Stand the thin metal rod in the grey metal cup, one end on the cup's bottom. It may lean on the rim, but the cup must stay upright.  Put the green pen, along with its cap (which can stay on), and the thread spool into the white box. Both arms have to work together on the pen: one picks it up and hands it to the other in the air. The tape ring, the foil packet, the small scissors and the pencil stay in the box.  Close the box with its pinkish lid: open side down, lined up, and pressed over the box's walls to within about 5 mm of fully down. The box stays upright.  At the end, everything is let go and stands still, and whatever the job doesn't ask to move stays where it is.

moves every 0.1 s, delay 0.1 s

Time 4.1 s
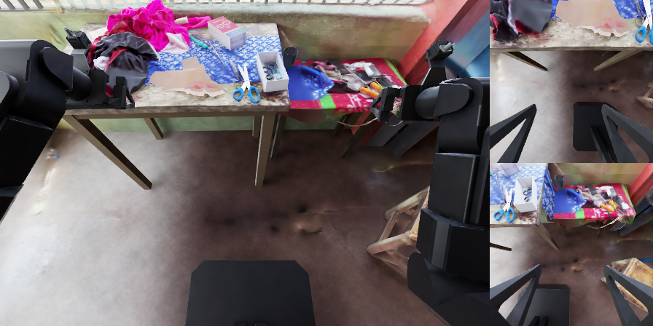C560 R589588342500574567600500500099e598599246 L421587343500589545600500500099e386569257

B519506499
B519506499
B519506498
B520507498
B520507498
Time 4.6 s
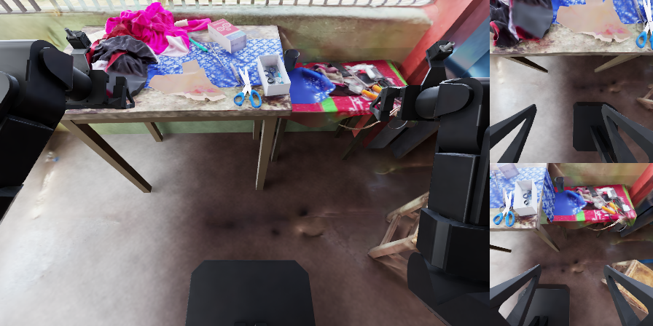C560 R588585340500574567600500501099e597596244 L420584341500589545600500501099e384566254

B520507498
B519507498
B519507499
B519506499
B519506498
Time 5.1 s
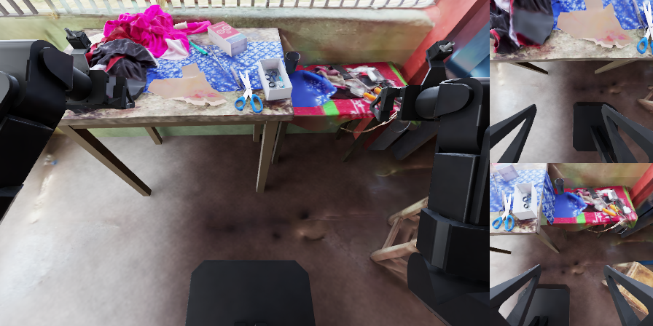C560 R590587340500574567600500500099e598598244 L422586341500589545600500500099e386568255

B519506498
B519507498
B519507498
B519507498
B519507498
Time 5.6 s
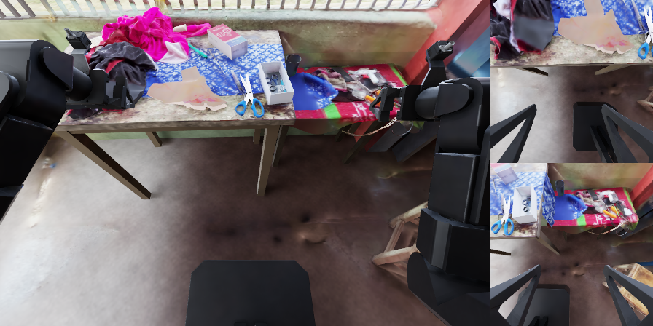C559 R585587341500574567600500501099e594598245 L417586342500589545600500501099e382568255

B519506498
B519506498
B520506499
B520507499
B520507498
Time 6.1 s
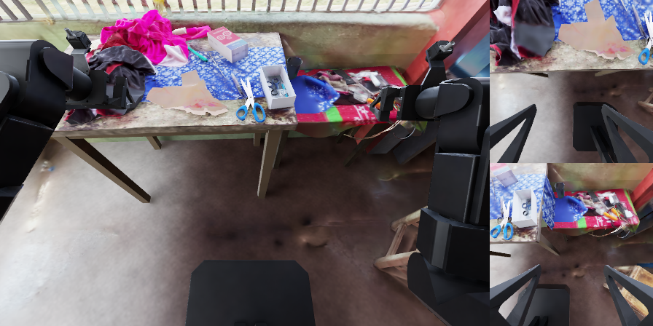C560 R591584345500574567600500501099e600596249 L423583346500589545600500501099e388566260

B519507498
B519507498
B519507498
B519507498
B519506498
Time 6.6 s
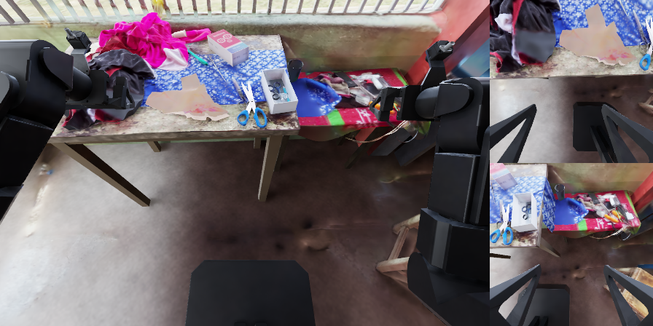C560 R587583339500574567600500501099e596594243 L419582340500589545600500501099e384564253

B519506499
B519506499
B519507498
B519507498
B519507498
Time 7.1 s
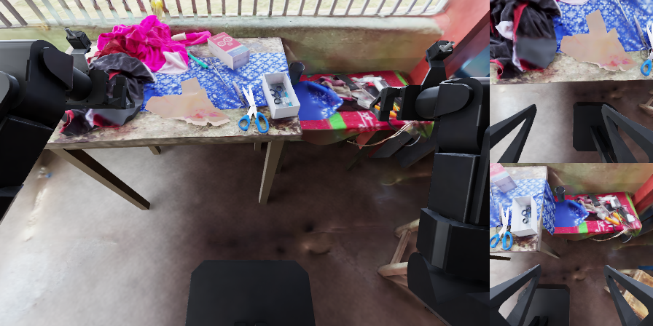C560 R588587339500574567600500500099e597598243 L420586341500589545600500500099e385568254

B519507498
B519506498
B519506498
B519506498
B520507499
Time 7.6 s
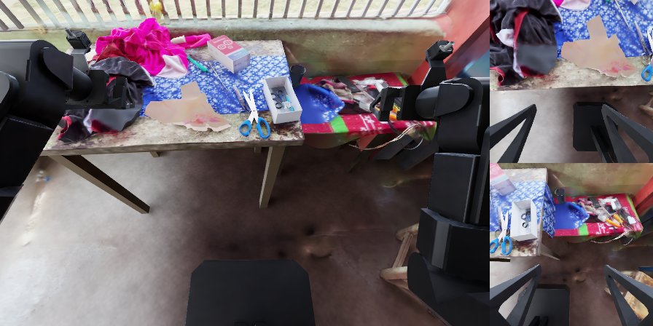C559 R587584342499574567600500501099e596596246 L419584342500589545600500501099e384566255

B520507499
B520507498
B519507498
B519507498
B519507498
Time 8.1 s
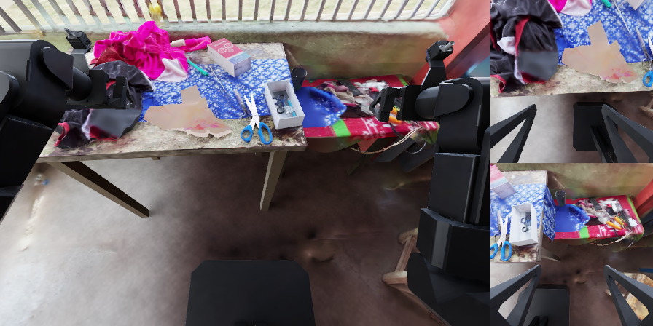C561 R591588342499574567600500502099e601599247 L423587341499589545600500502099e389569254

B519506498
B519506498
B519506498
B519507499
B519507499
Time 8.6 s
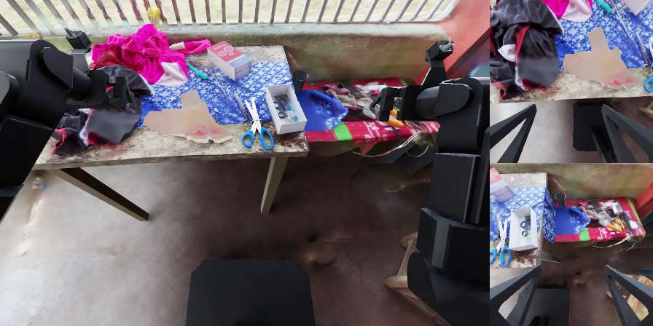C560 R588587342500574567600500501099e597598246 L420586342500589545600500501099e385568256

B519507498
B519507498
B519506498
B519506498
B519506498
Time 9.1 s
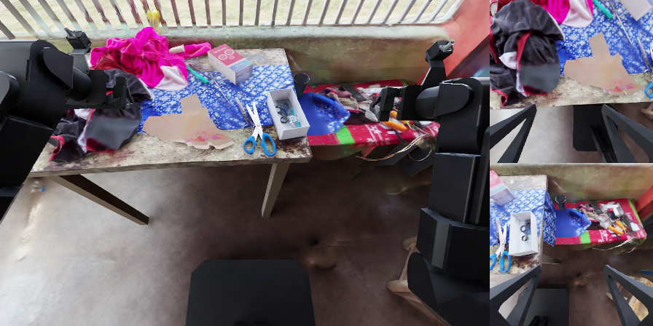C560 R590587334500574567600500500099e598598238 L422586336500589545600500500099e386568250

B519507499
B519507499
B520507498
B520507498
B520507498
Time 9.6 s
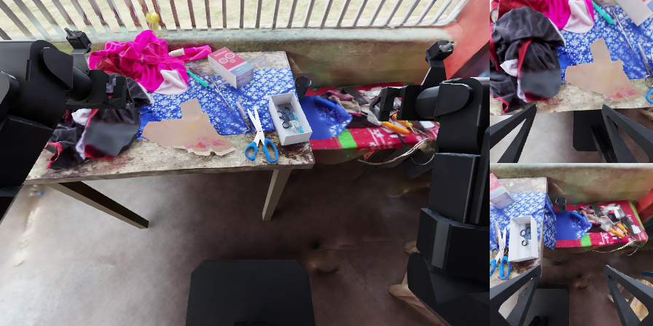C559 R589586342499574567600500501099e598598246 L421586342500589545600500501099e386568255

B519507498
B519507498
B519506498
B519506498
B519506499
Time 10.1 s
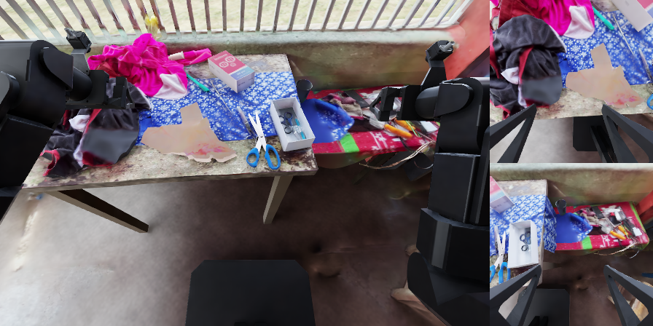C560 R586584340500574567600500501099e595595244 L418583340500589545600500501099e383566254

B519507499
B519507498
B519507498
B519507498
B519506498
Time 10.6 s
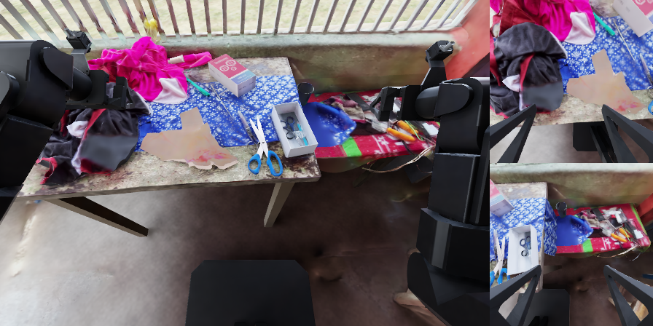C560 R590584339499574567600500501099e599596244 L422583339499589545600500502099e387566252

B519506498
B519506498
B519507499
B519507498
B519507498
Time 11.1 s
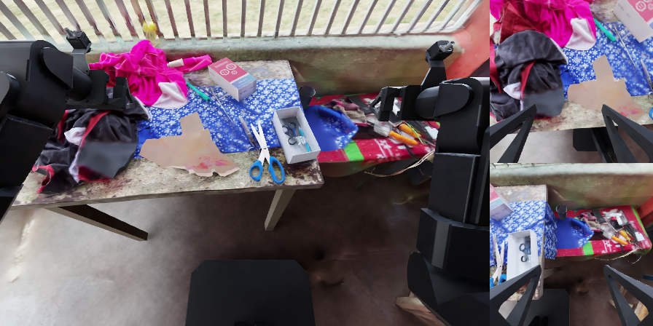C560 R591589332502574567600500498099e597600236 L423588338501589545600500498099e386570253

B519507498
B519507498
B519507499
B520507499
B520506498
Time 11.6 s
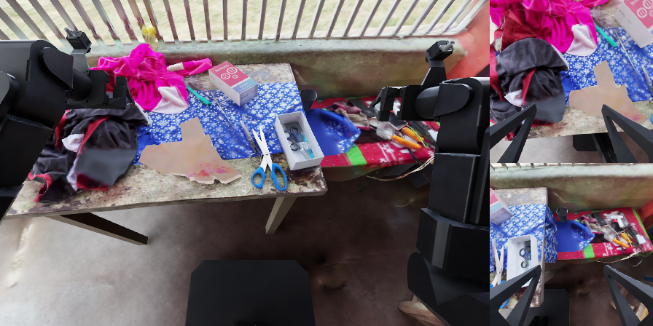C560 R588587340500574567600500500099e597598244 L420586342500589545600500501099e385569255

B520506498
B519506498
B519507498
B519507498
B519507499
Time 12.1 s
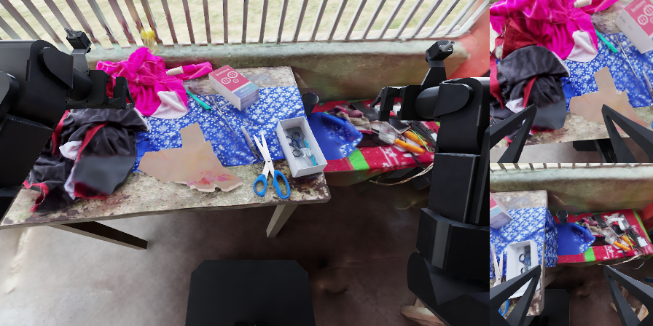C559 R588586342500574567600500500099e596597246 L420585344500589545600500500099e384567257

B519507499
B519507498
B519506498
B519506498
B519506498
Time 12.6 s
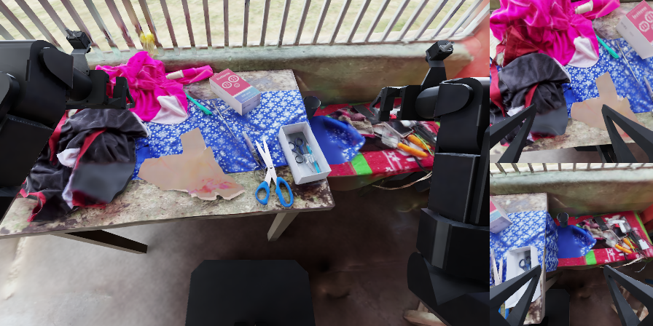C560 R589586341500574567600500500099e598597245 L421585342500589545600500501099e386567255

B519507498
B519507498
B519507499
B519507499
B519507498
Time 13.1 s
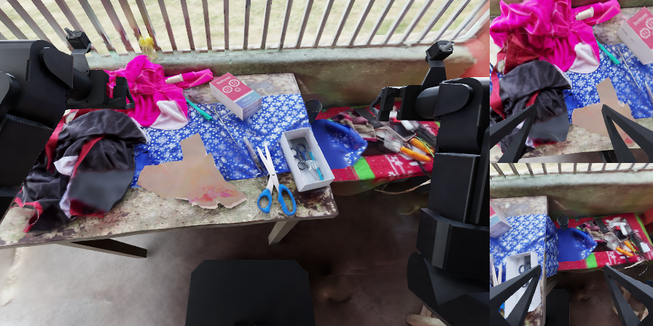C560 R588587339500574567600500500099e597598243 L420586341500589545600500500099e385568255

B519507498
B519506498
B519506498
B519506498
B519507499
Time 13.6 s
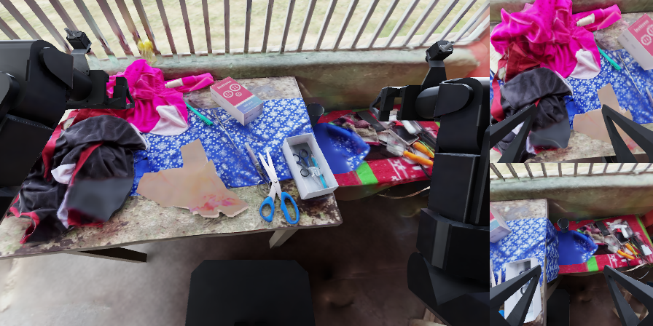C560 R585589339499574567600500501099e594600243 L417588339500589545600500501099e382570253

B519507499
B519507498
B519507498
B520507498
B520507498
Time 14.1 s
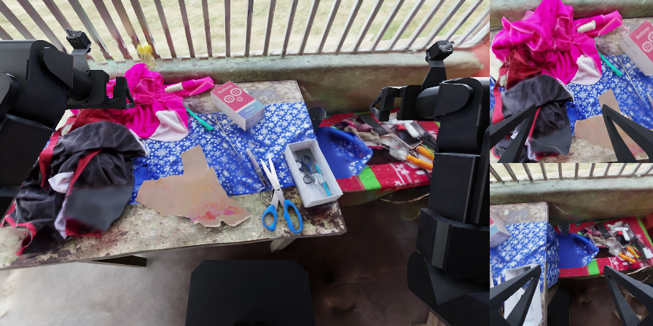C560 R587587339500574567600500501099e596599243 L419587340500589545600500501099e384569254

B520506498
B515505499
B509504499
B505502500
hold
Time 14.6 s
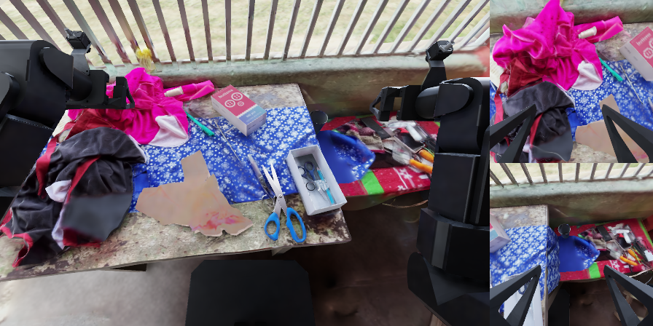C559 R589591337500574567600500500099e597602241 L421590339500589545600500500099e386573253

hold
hold
L507504504501496500460
L515509508502492501460
L538520517503487500460e526513532
L551525526506482501460e540516546
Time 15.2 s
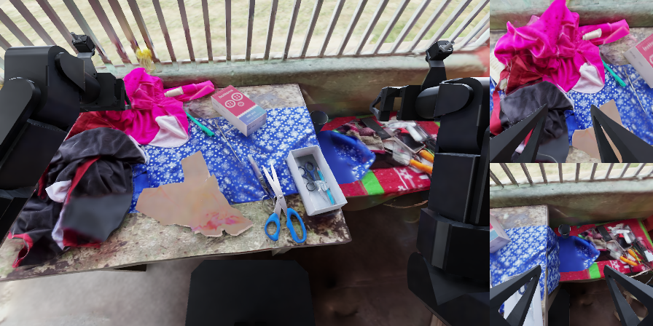C560 R585587340500574567600500501099e594599244 L422591342491588547599501517049e390573260

L557527532507480503475
L560534531505478501491
L559539529503478500500
L551536530503477502500
L541539524498478499500
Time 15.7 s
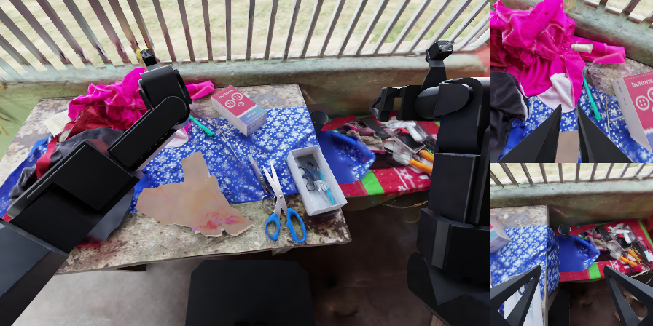C560 R585587340500574567600500501099e594599244 L449605357468580551583498555023e419582280

L533540519494480498500
L516530513494485498500
L507520508495490498500e536506502
L498508505498494499500e519506497
L500508499497497498500
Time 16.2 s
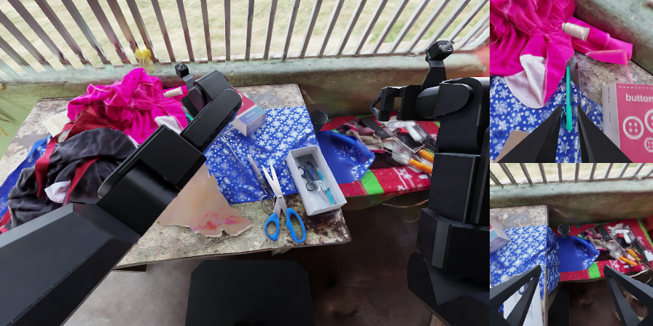C560 R585587340500574567600500501099e594599244 L459616364460583540569499572023e443585287

L500504499
L500503499
L500502499
L500502499
hold
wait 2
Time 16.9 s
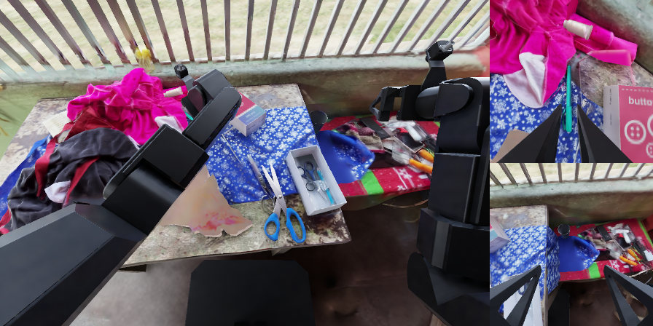C560 R585587340500574567600500501099e595598244 L459617363460583538569500572023e444585286

hold
L500504500
L498507499
Re514493499 L495519500
Re518490498 L492530501
R502501498499498498500 L492535498e513514486
L494533497e513511488
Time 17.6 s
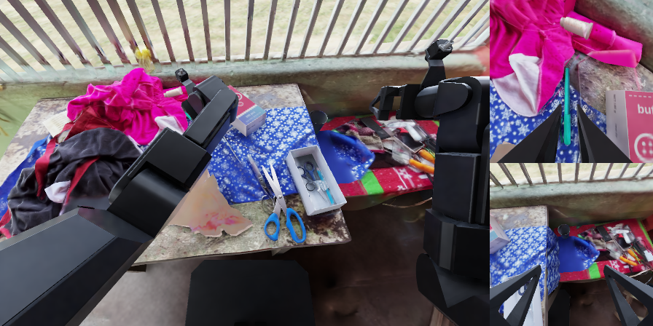C560 R585587340500574567600499501099e598596244 L456624366460582540571500571023e447587284

L497526496498498498500
Re520488498 L497520497
Re523485498 L497514497
R503501497498499496500 L499511496
R494503499499500502460 L500508497
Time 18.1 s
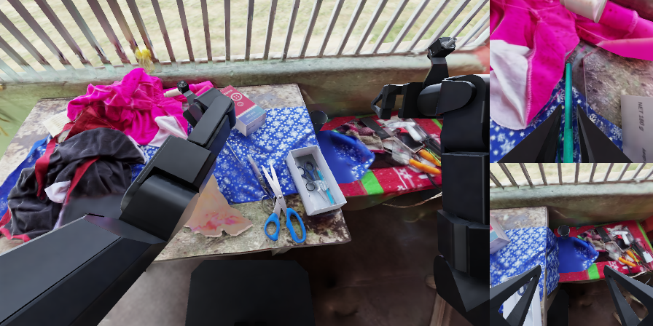C560 R586586340500574567600499501099e603594244 L455631366460583539570500572023e450590282

R489503502499499505460 L500506496
R472504505498497511460e506493509 L499505496
R457504509497495516476e501494516 L499504497e494499501
R451502512497493516492 L499503497e494499501
R451496515498495519500 L497501499
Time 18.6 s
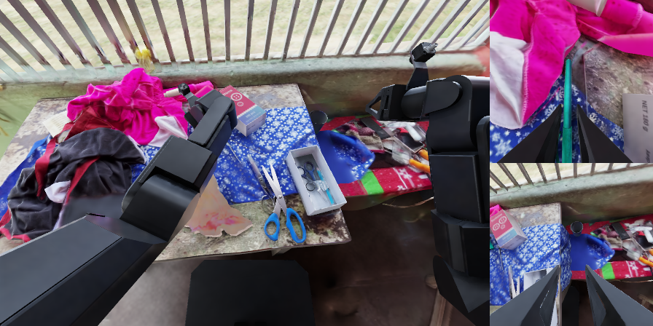C560 R572588341482575564598516508040e601594247 L456633366461584538569499572023e451590282

R445501515497495522500e484502523 L497501499500500500484
R445504513496494522500e489499521 L498501499500500500484
R451505513495493518500 L498498498500500500493
R449503514495494519500 L497495498
R445504514495495521500 L497482500
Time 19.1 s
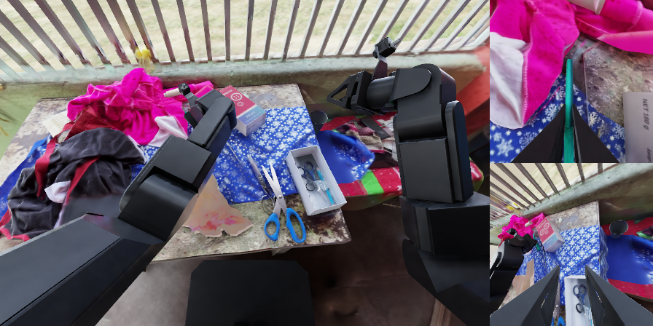C560 R546588347449565556584551517040e591596255 L456633365462584537570500572010e448589282

R446504513494494521500e480501518 L499469501
R448505514494494520500e483499518 L504455505505502499500
R452506515494494517500 L508447506508504496500
R448506513493494519500 L521445505513509490500
R450506513493495519500 L534447502517513484500
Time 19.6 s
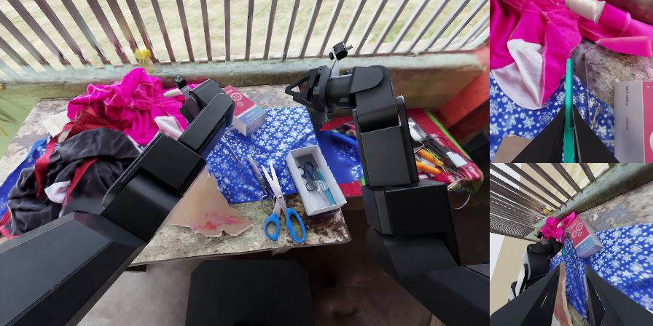C560 R519588352422544544558578523040e578599261 L458618363468585541572494569010e443590281

R465505510494497513500 L543455494517515480500
R479506509495499508500 L541465486516515480500e505523471
R492502506497500504500 L538470487515515479500e508524468
R498502505497501502500 L538471489516514477500
R500500504 L534475490516514478500
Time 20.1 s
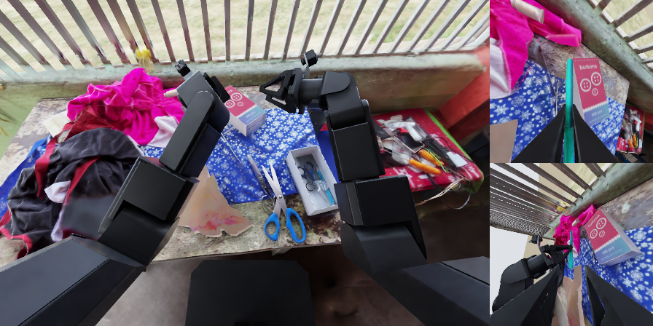C560 R509589354415535539546586523040e569600264 L478603359512575565579453540010e441597270

R500500504e507496506 L530482488515514478500
R499500504e507495506 L524486489514512480500
R501502503 L524488489513512480500
R502502502 L525487491513512480500
R502503501 L522489492512512481500e498507480
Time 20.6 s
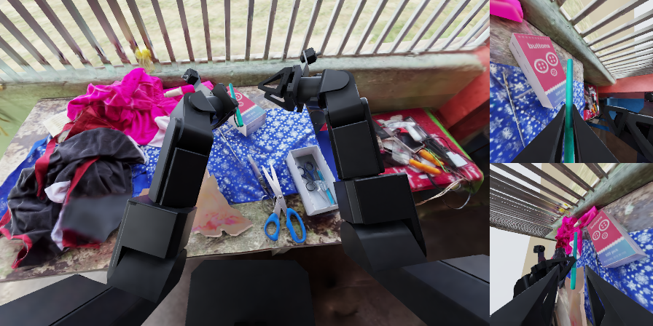C560 R507588355414533540544587522040e569600265 L493598353554545571561421503010e444605254

R503502501 L516494494508508486500e494503489
R502501501 L507502498504504493500
L501505500501502497500
L499505501
L499501502
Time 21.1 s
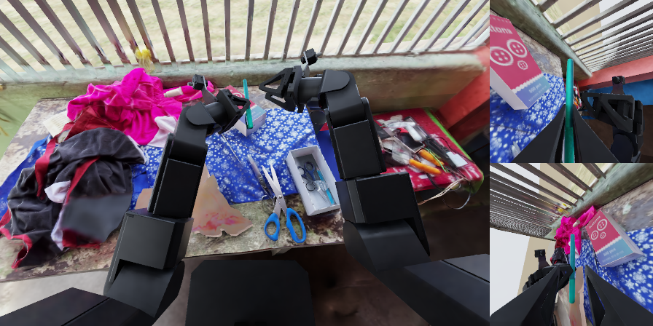C560 R508589355415534540544587522040e570599265 L499595351567529568548413490010e444607249

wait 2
R496502502
R493504503
R485508507
R477510509
R472511510
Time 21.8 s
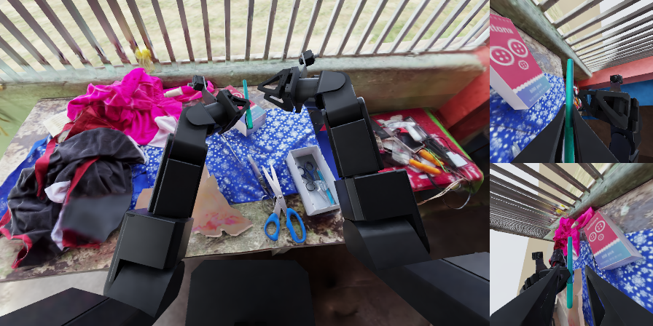C560 R507592358416535541546587521040e569599267 L499595351567529568548413490010e444607249

R467509508
R471507506
R477506505
R483504503
R486502501
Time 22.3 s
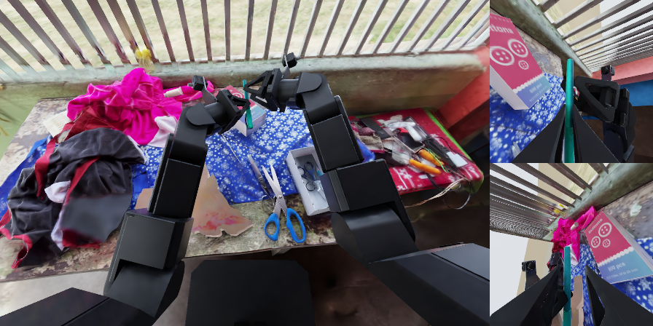C560 R498596362415535540545587520040e564597270 L499595351567529569548413490010e444607249

R489499499e499498504
R490498499e499498503
R493498498
R498499500
R498499500
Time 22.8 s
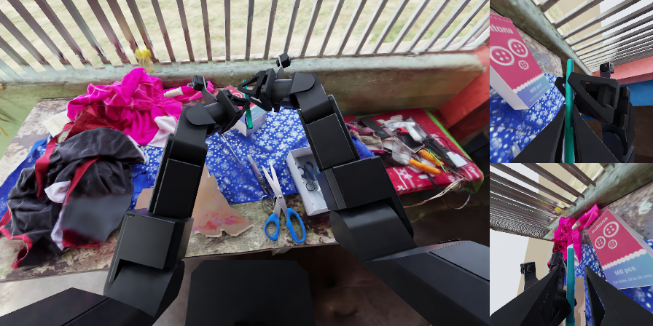C560 R495595362415534540544587521040e564597272 L499595351567529569548413490010e444607249

hold
R498499499500500500467
R499499499500500500467
R499499500500500500481
hold
hold
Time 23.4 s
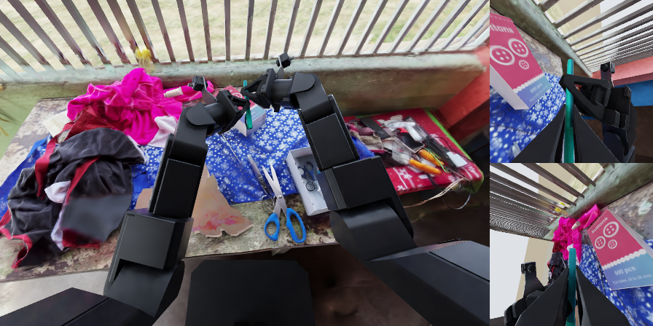C560 R495595362415534540545587521009e564597272 L499596351567529568548413490010e444607249

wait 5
L500499500500500500513
L500499500500500500513
L494497498500500501540
L489496496500500501540
R504501495500499497500 L475492499500498505540
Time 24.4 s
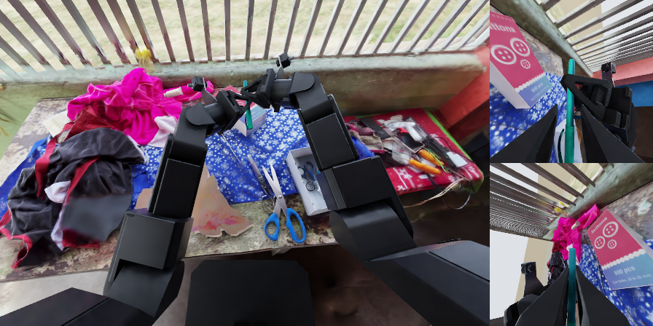C560 R495595362415534540545587521009e565597272 L497596351566531568549413492053e441606250

R508503491500499494500e513499498 L466490503498497509527e474493508
R521506482502500485500 L458493515496494518514e468486524
R533509473502499477500 L455492528496492525500
R541510466503499475500 L462488533496492526500
R539512462503498473500 L463496533493492527500
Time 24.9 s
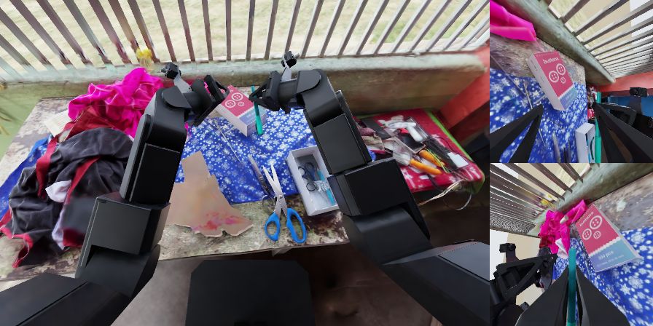C560 R505598354428557540568571521009e573595270 L475595359542556572574433509079e430599261

R537512460502497473500 L461506532490492527500
R536509461502497473500 L456508534490490529500
R537510461502497473500 L457508534490490528500
R536512460501497474500 L459509533490491526500
R535516461500497476500e543478496 L459516530492493521500
